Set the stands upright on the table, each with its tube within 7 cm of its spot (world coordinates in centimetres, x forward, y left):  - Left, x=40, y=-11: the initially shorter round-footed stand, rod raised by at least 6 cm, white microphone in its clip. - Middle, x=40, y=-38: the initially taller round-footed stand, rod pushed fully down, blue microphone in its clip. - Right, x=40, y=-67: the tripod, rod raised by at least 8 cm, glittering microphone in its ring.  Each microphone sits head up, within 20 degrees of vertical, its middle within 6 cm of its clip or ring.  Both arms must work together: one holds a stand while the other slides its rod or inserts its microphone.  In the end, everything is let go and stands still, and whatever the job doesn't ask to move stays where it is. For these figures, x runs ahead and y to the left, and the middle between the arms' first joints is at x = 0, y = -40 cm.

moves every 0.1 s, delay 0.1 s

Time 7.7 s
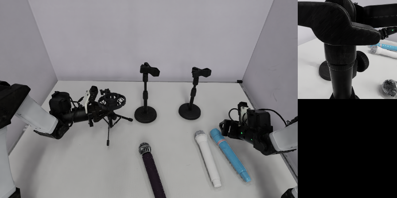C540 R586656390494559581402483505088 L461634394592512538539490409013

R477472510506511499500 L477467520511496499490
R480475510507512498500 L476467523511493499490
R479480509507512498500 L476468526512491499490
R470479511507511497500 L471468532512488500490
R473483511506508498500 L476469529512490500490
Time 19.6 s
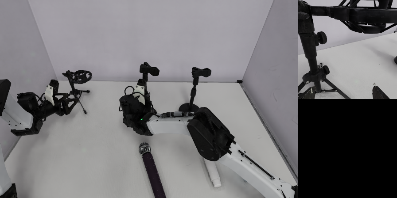C540 R497638423533507594406504533024 L413641421559513580581492442079

R489456441503486505490 L552465453508521502500
R486464441505485508490 L553465456508522501500
R488473457507489511490 L554463462507525501500
R492481473507493510490 L555463465505527501500
R497488488506497509490 L556461470503529502500
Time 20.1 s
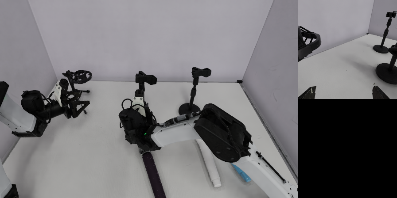C540 R494638404520510598402508519024 L433630406577508563564495423079

R500494494505499506490 L556457475503530502500
R500501495504499504490 L556454482503531502500
R499508496503499504490 L555456484502531501500
R499507495502499503490 L553459489500531502500
R500506495 L552461492499531502500
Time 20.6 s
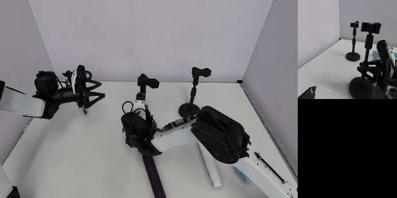C540 R494639403519506598402501519024 L456612402594506533533499406079

R500506495 L552466497497531502500
R500506495 L552474499495531503500
R500506495 L534492496493523503500
R500506495 L516504492493515503500
R500506496 L500512490493508502500
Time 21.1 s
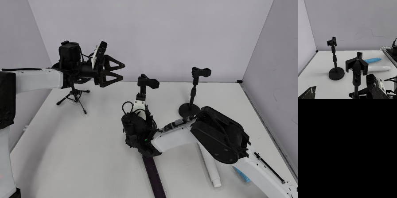C540 R494639403519506598402501519024 L476596403600507499499501400079

R500506496 L496509493496505501500
R500506496 L496506496499503500500
R500506497 L496505497
R500506497 L497504498
R500506497 L498505499
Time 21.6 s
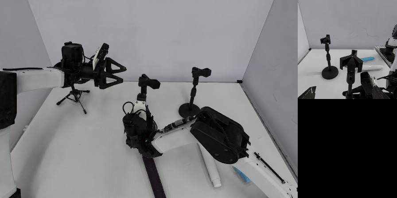C540 R494638403518505598402499518024 L476597402600508496496498400079

R500507497 L499504499
R500507497 L499504500
R499507497 L499503500
R499506497 L499502500
R499506497
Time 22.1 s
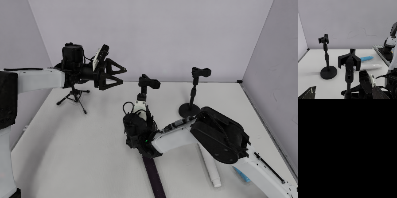C540 R494638403518505598402499518024 L476599401600508494495498400079

R499506497
R499506497 L499498501
R500506497 L499498501
R500506497 L499498501
R500506497
R499506497
R499506497
R500506497
R500506497
R500506497
R500506497
R500506497
R499506497 L511503499500505498500
R500506497 L521506498500510496500
R499506497 L531510497499513495500
R500506497 L537510495498515494500
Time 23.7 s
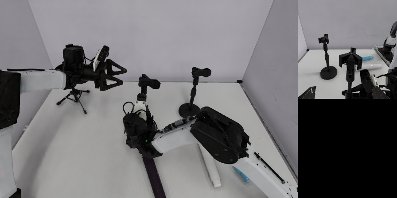C540 R494638403518505598402499518024 L477601402600506492492498400079

R500506497 L539502490500514495500
R500506497 L535492488502511496500
R499506497 L524487490503507497500
R499506497 L521486491502505498495
R500506497 L520492493501504499495
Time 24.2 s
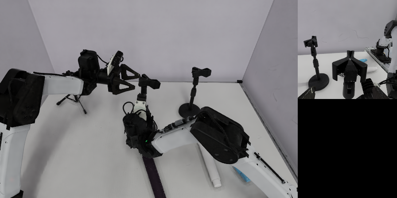C540 R494638403518505598402499518024 L489603400598501480480498402078

R500506497 L521496494500503499500
R500506497 L519499495
R499506497 L515501497498502500481
R499506497 L510499500499501500481
R500506497 L508498501499500500488
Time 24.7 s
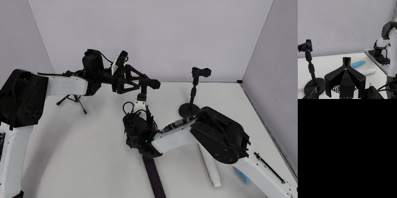C540 R494638403518505598402499518024 L492603398597501476476498403063

R500506497 L508497502
R499506497 L508497502
R499506497 L508497502
R499506497 L504497503499499500485
R499506497 L500499504499498500485
R499507497499499497490 L496500505499498500473
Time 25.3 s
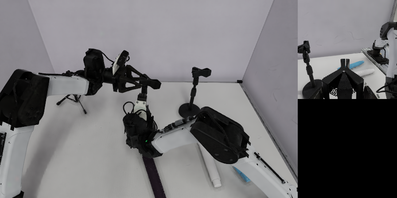C540 R495638403520505598402497520024 L493602397597501474474499403051

R496507497498497496490 L493502505499498500481
R496507498498497495490 L494502505498498501460
R495508498497497494490 L495503504498498501468
R494508498497497494490 L496503503498499501473
R495508498497497494490 L496503503498499501474
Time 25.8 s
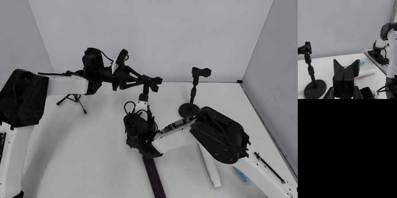C540 R495638402521504598402496521024 L493601398597501475475500403027

R495508498497497494490 L497503502498499501474
R495508498497497495490 L497505502
R495507498497497495490 L497507502
R495507498498497495490 L498507501
R495507498498497495490 L498507501
R495507498498497495490 L498507501
R495508498497497495490 L498507501
R495507498497497495490 L498507501
R495508498497497495490 L498507501
R495507498498497495490 L499507501
R495507498498497495490 L499507501
R495507498498497495490 L498516500496500502490
R495507498497497495490 L498524500494500503490
R495507498497497495490 L498533499492500503490
R496507498497497495490 L499540498491500504490
R496506498498498496490 L500548497489501505490
R497506498498498497490 L502555497487501506490
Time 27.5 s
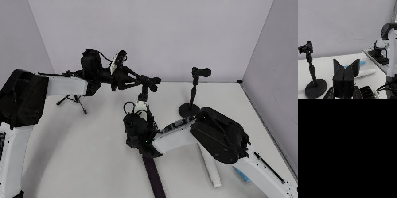C540 R495638403519504598402498519024 L491602398597500476476500403027

R498506498498499498490 L502560497486502507490
R498506498498499498490 L502567497484502508490
R498506498 L502572497482502509490
R498505498 L502577496480502509490
R498505498 L502571496480502509490
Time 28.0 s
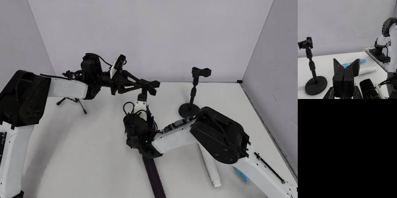C540 R494638402519505598402498519024 L491607398597500477477500403027

R498505498 L502571496478502510490
R498505498 L502568495477502510490
R498505498 L501567494477503510490
R498505497 L501565494477502510490
R498505497 L501564494476503510490
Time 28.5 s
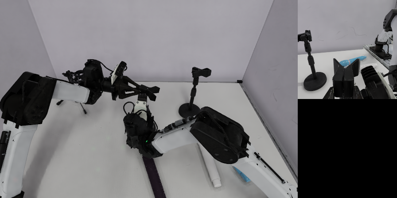C540 R495638403519505598402498519024 L491614399597501477477499403027

R498505497 L501563493476502511490
R498505497 L501563493475502511490
R498505497 L501564493474502511490
R498505497 L501567493473502511490
R498505497 L501568493473502512490
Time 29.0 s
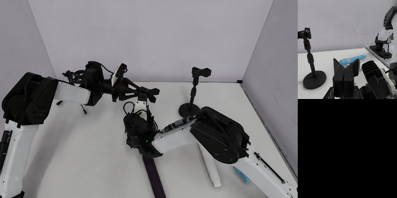C540 R495638403519505598402498519024 L491616399597501477477499403027

R498505497 L501567493474502512490
R498505497 L501567493474502512490
R498505497 L501568492473502512490
R498505497 L501568492473502512490
R498505497 L501568492473502512490
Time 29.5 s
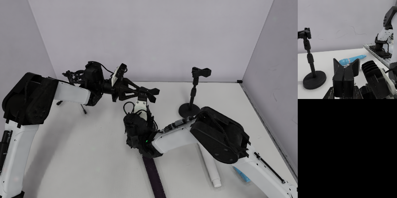C540 R495638403519505598402498519024 L491616399597501477477499403027

R498505497 L501567493473502512490
R498505497 L501567493473502512490
R498505497 L501567493473502512490
R498505497 L501568492473502512490
R498505497 L501568492473502512490
R498505497499499498520 L501556494478502510490
R498505497499499498520 L501544495482502508490
R496494481499499498531 L501533496486501506490
R495475468500500500513 L501522497490501504490
R509465462495499502515 L501511499495500502490
R523454462491498505508 L501500500499500500490
